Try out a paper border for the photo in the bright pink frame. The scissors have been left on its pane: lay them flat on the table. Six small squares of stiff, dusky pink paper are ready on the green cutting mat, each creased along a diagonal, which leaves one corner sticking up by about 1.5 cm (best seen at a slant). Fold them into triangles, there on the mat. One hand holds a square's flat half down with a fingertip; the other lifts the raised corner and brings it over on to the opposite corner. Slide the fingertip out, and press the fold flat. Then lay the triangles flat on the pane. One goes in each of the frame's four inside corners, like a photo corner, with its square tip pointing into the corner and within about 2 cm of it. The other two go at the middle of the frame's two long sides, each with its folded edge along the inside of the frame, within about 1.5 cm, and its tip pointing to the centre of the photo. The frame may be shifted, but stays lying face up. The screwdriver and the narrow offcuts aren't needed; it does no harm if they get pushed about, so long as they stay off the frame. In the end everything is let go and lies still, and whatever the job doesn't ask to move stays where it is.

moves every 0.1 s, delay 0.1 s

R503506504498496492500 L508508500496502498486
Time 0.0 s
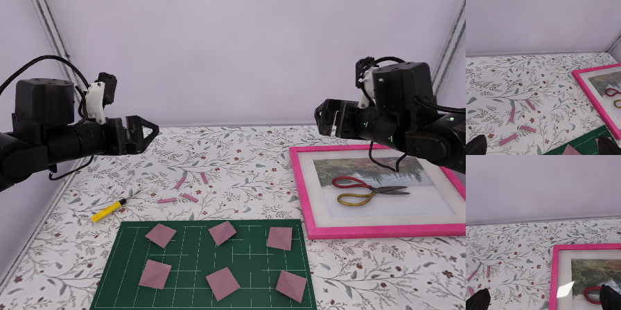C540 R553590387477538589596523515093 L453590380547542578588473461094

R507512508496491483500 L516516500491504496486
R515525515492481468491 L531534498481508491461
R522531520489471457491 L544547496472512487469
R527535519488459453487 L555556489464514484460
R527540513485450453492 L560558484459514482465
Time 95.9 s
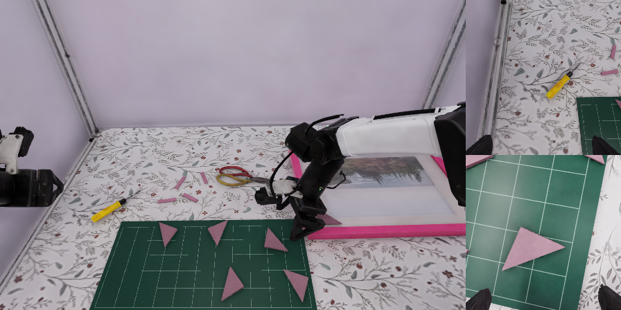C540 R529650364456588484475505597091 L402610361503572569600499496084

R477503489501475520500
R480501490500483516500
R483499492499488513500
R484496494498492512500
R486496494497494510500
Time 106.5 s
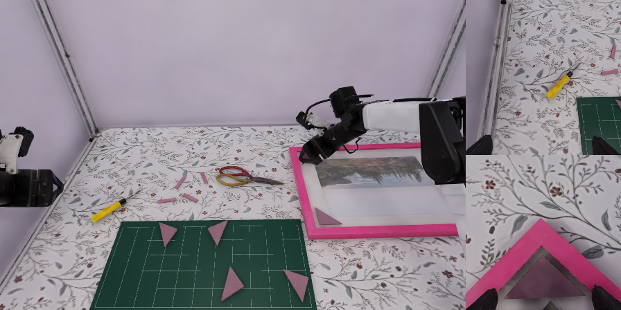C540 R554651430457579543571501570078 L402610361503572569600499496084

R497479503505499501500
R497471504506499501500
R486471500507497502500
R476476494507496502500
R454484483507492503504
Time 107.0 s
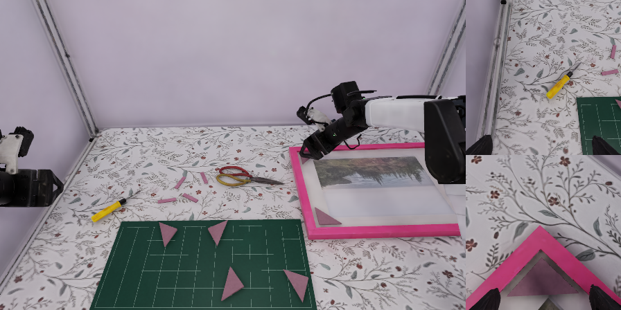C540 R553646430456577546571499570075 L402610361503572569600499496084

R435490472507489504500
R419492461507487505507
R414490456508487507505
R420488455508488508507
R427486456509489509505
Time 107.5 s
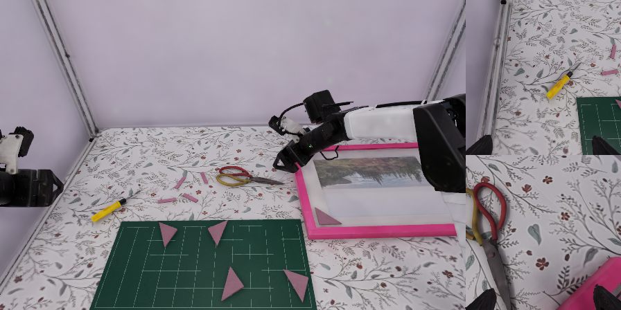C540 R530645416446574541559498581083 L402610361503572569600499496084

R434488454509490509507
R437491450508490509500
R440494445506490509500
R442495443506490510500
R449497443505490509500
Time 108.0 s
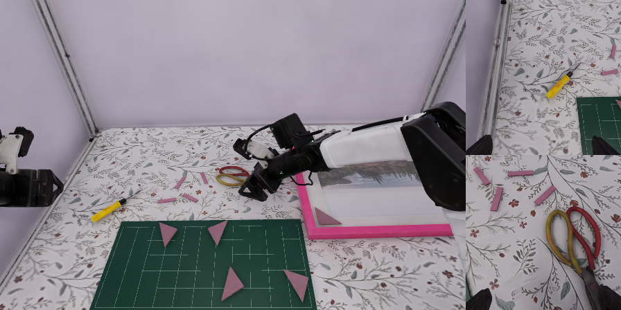C540 R506646393435568534544498590090 L402610361503572569600499496084

R455498444504491509500
R463499452504492508500
R469500458503494508500
R477501469502496506500
R483503476501497505500
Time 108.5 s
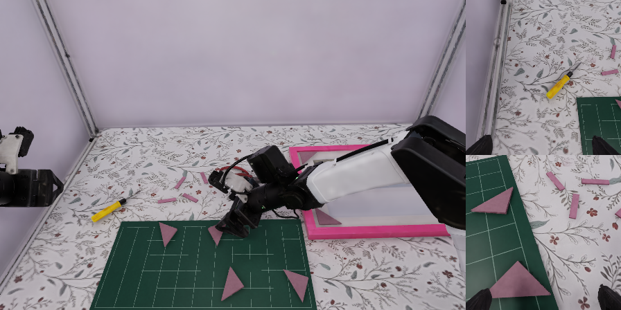C540 R491650369427564524531500595090 L402610361503572569600499496084

R489504485501499504500
R493507491501500502500
R495508495
R496508497
R497508498
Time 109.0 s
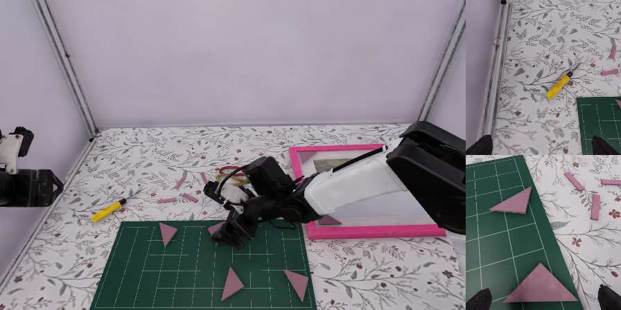C540 R490651366425562523529500596090 L402610361503572569600499496084

R497509497
R497508497
R497508497
R497509497
R497509497
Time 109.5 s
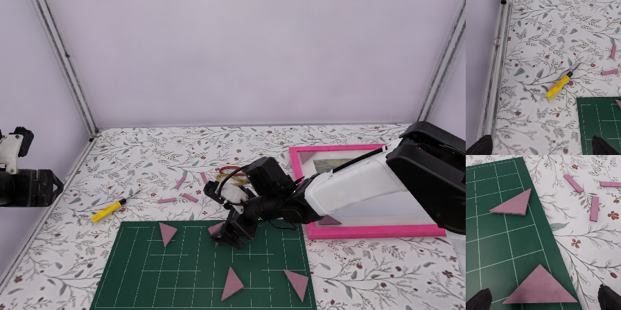C540 R489651366425561524530499596090 L402610361503572569600499496084

R498509497
R499509497
R500509498
R501507500
R500503500
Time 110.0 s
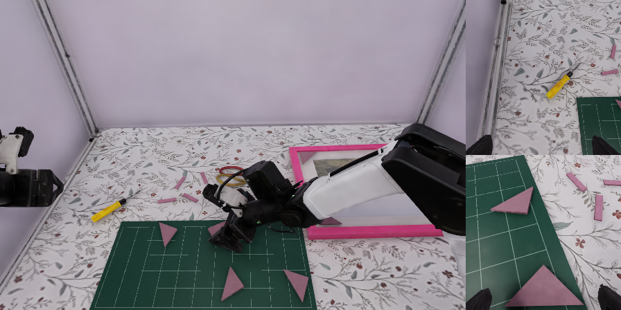C540 R489652365425561524530499595090 L402610361503572569600499496084

hold
R500498501
R500498500
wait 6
R501503500498501499500
R502507499497501498500
R503511499497501497500
R504514499497500496500
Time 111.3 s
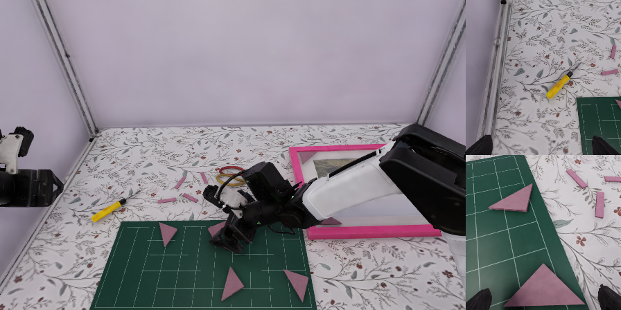C540 R489653365425562524530500595090 L402610361503572569600499496084

R503515498497500496500
R503515498497500496500
R502511499498500497500
R502508500
R501506500
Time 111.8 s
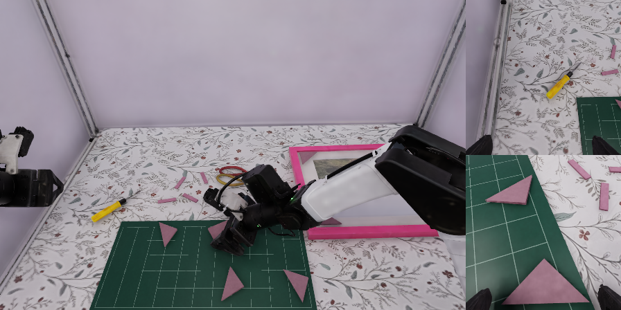C540 R489656365426563523530501595090 L402610361503572569600499496084

R501506500
R501506500
R501505500
R501503501
R499499501
R499497502
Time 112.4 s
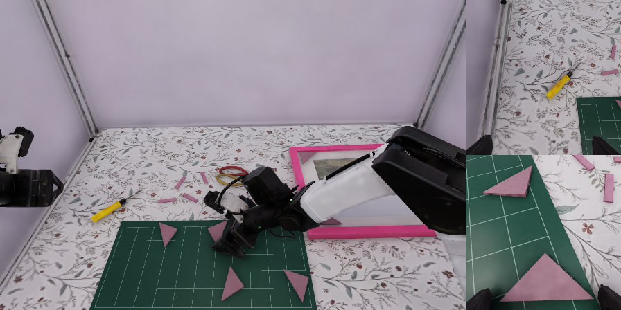C540 R490658364427565522530502595090 L402610361503572569600499496084

R499498502
R499498502
R499497502
R499498502
R499498501
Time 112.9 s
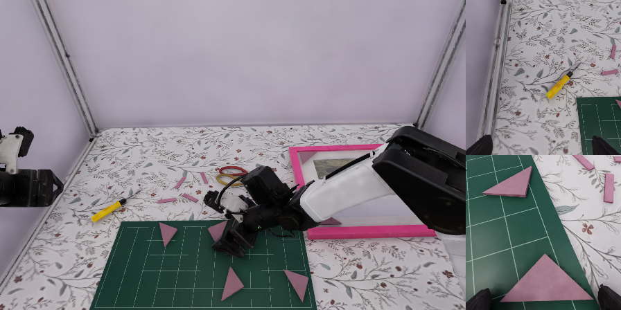C540 R490658365428565522530502595090 L402610361503572569600499496084

hold
hold
R500499501501500501474
R500499501501500501474
R499499500500500501483
hold
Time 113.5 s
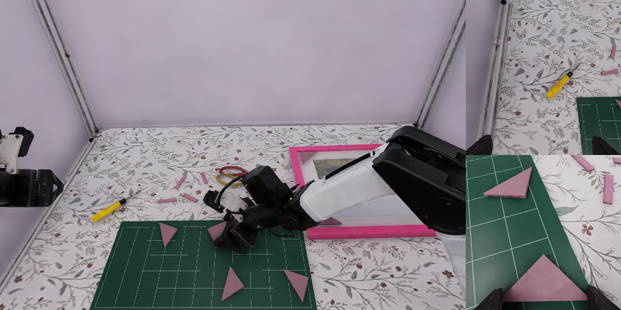C540 R490657365427565522530502595069 L402610361503572569600499496084

hold
hold
R498480503503500504506
R495461504506500507500
R501456514506504507500
R506452525506508507500
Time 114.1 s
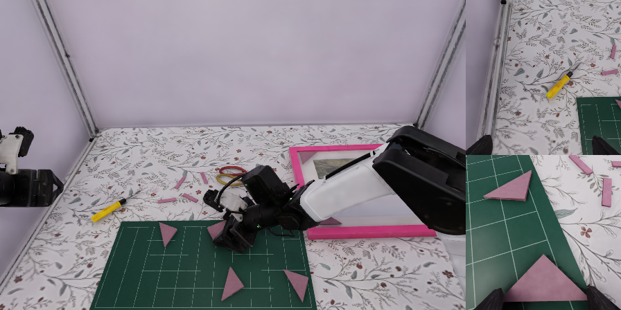C540 R489656365427564523530501595069 L402610361503572569600499496084

R520451546505516507500
R533454564504524506500
R547459576502530505500
R555462579500533504500
R562465574499534504500
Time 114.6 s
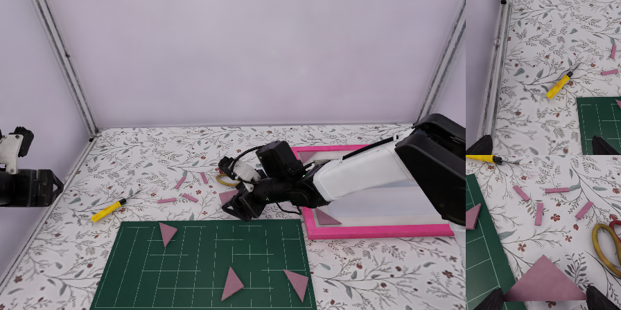C540 R498645384430558542550498587069 L402610361503572569600499496084

R566468571499535504500
R571471565499535504500
R574472561499535504500
R578474555499535504500
R582477551499535504500
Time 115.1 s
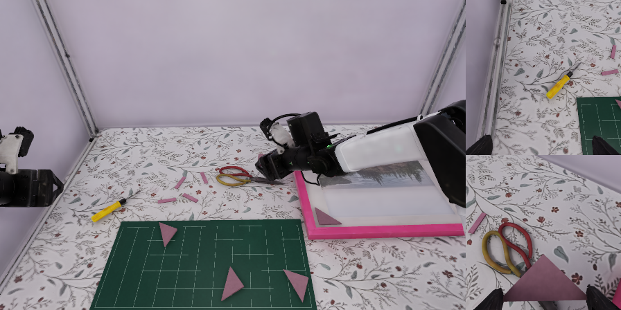C540 R523639411452557567581500558069 L402610361503572569600499496084

R585482544498535504500
R587484540498535504500
R590487535498535504500
R592491531498535503500
R594496524498535503500
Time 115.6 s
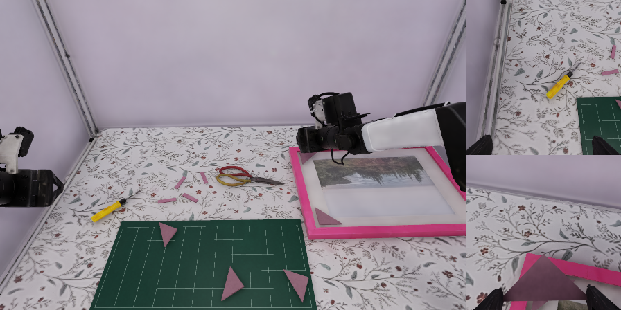C540 R555635430482557580598503520069 L402610361503572569600499496084

R595501519497535502500
R596507513497535502500
R597511508496536502500
R598512502497536502500
R598511498497536501500
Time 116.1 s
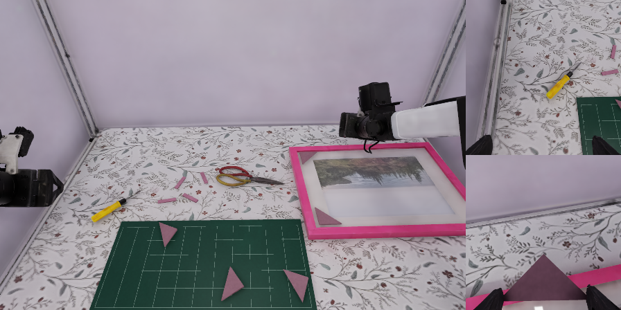C540 R590635438514557581598505479069 L402610361503572569600499496084

R592511492498534501500
R587510488498532501500
R574512485497528500500
R564513484497525500500
R548517485496520500500
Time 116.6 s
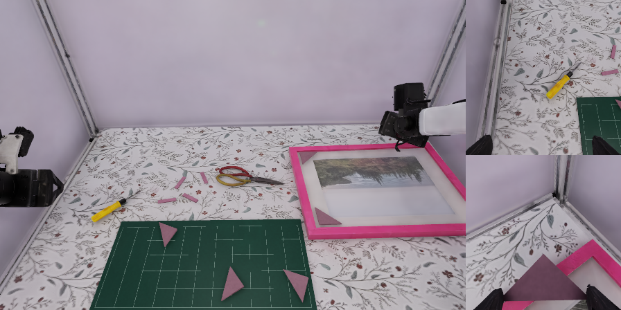C540 R623639437543559569583505444069 L402610361503572569600499496084

R538521484495517500500
R524524484494512500500
R516526484493509500500
R508523486493506500500
R505521486493505500500
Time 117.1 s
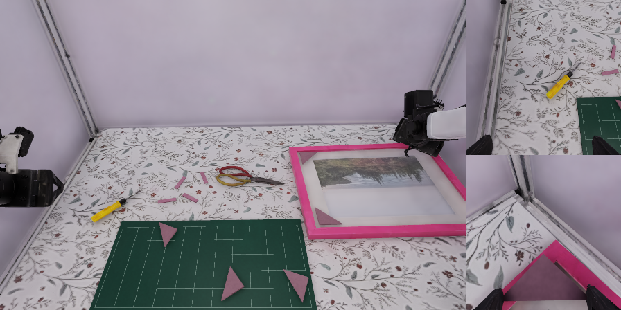C540 R634646434552561560574503433069 L402610361503572569600499496084

R504517487494505500500
R504513488495504499500
R504510489496504499500
R505509489496504499500
R505509489496504499500
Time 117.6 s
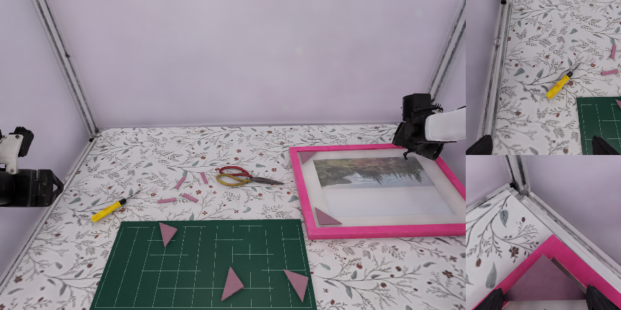C540 R634649434552562558573502432069 L402610361503572569600499496084

R504509490496504499500
R503509490496503500500
R502509491496502500500
R501507493497501500500
R500504496
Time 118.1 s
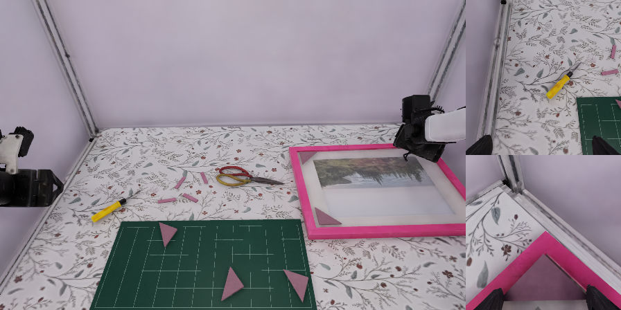C540 R635650431554564554571499430069 L402610361503572569600499496084

hold
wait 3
R499502501
R498506501
R499509501500500501500
R499510502
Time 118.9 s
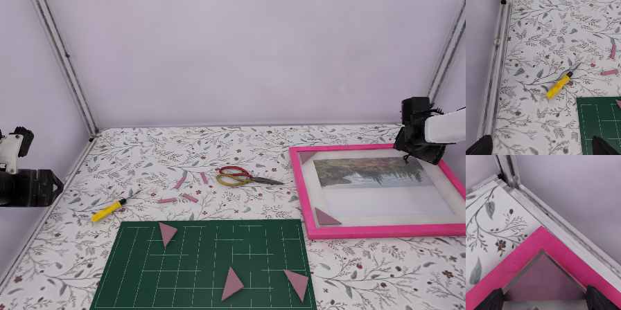C540 R635652431555565553571498430069 L402610361503572569600499496084

R500506503
R499502504
R500500503501500501514
R500499503502500500506
R500488505504500500500
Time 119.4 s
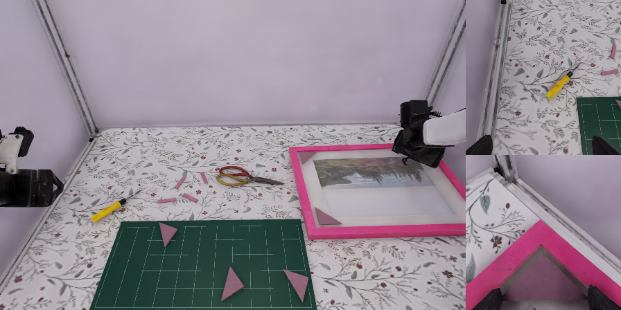C540 R635654430555565552571498429076 L402610361503572569600499496084

R499476506506500500495
R500468507508500500500
R500460508509500500500
R488460508507494499500
R475460508505489499500
R448464505500476499500
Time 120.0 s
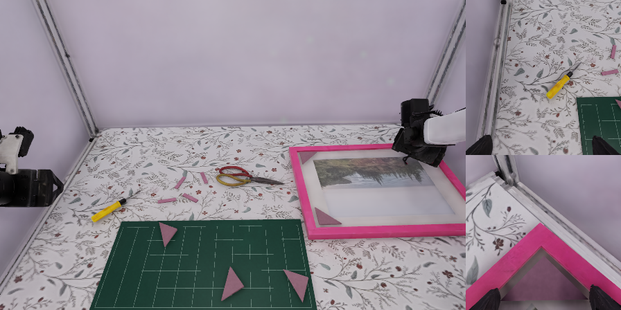C540 R635652431555564553571499429075 L402610361503572569600499496084

R422470502495465498500
R401475496491454497505
R392476491490449497505
R393477482490447496506
R396479476491446496500
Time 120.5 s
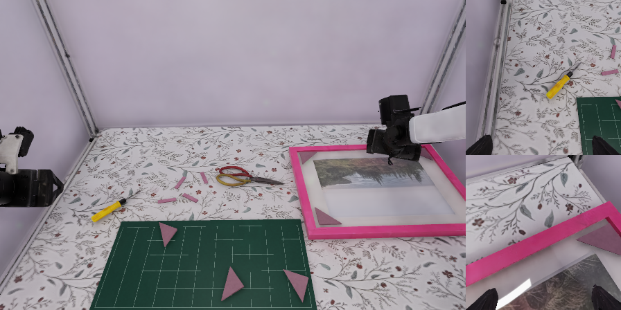C540 R608647427533570564592491462080 L402610361503572569600499496084

R400481467492445496505
R401483461494444496500
R405484452495444496505
R407484447496443497500
R412485441498443498500
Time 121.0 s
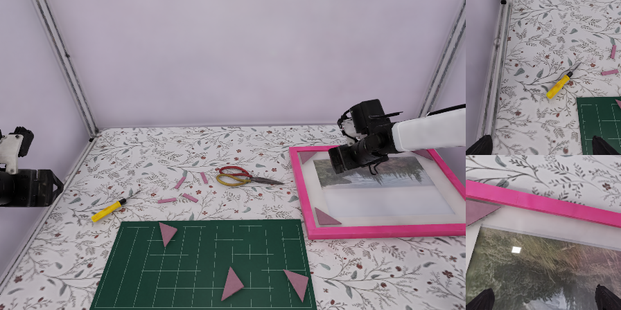C540 R574646412496578563596485524086 L402610361503572569600499496084

R416486437499443499500
R423488430499443500505
R426488425500443501505
R432489420500443503500
R437491415500444504500
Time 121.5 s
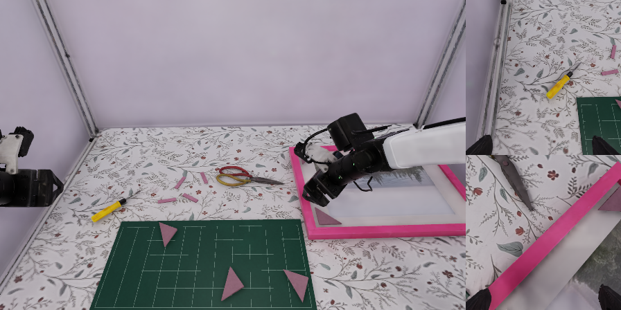C540 R546646385463582542558485580091 L402610361503572569600499496084

R445492412500444506500
R451493409500444507500
R459493410500447509500
R465493413499449510500
R474494421498456510500
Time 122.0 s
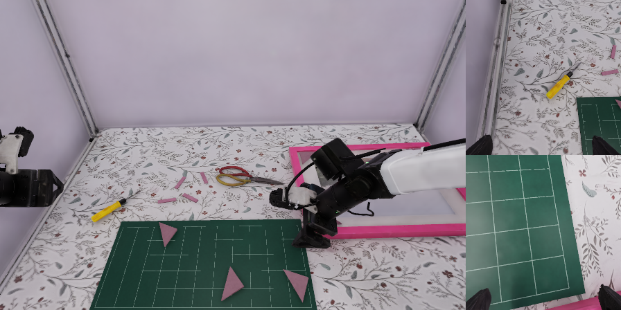C540 R533649358446583514508489599091 L402610361503572569600499496084

R480495430497461510500
R486497442496468509500
R490498452495474508500
R493499463494480507500
R495501470493485506500
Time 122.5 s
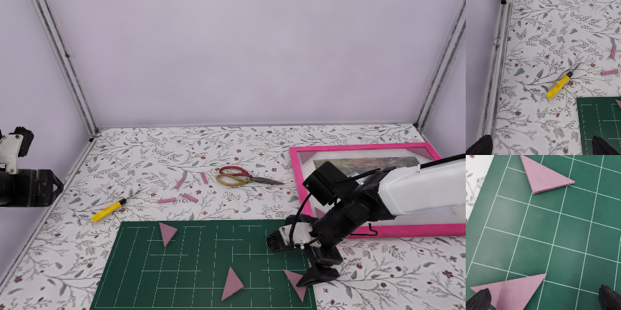C540 R529652339442581491473492596091 L402610361503572569600499496084

R496501477493488505500
R497502481493491504500
R496499483494492504500
R496496485495493504500
R495495485495494505500
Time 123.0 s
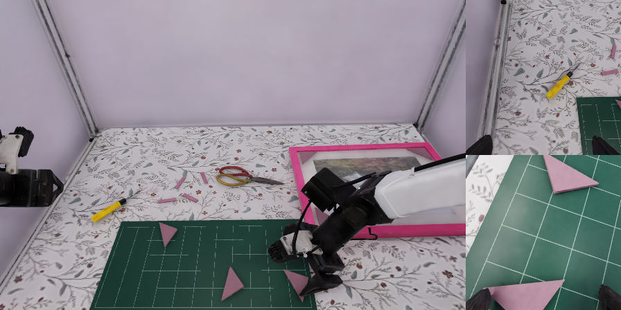C540 R529654336443581485467494594091 L402610361503572569600499496084

R495494486495494505500
R495494486495494505500
R495494486495494505500
R495494487496495504500
R496495490497496503500
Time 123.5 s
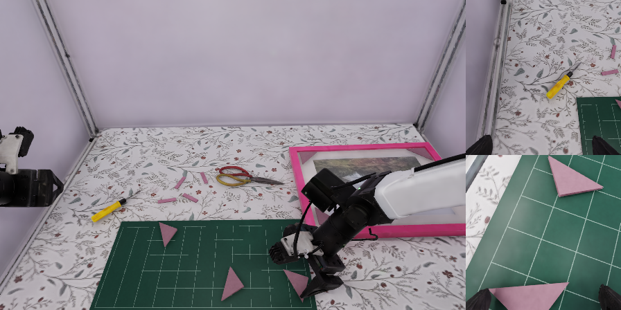C540 R529654334442580482465495593091 L402610361503572569600499496084

R498497493498498502500
R499498498
hold
hold
hold
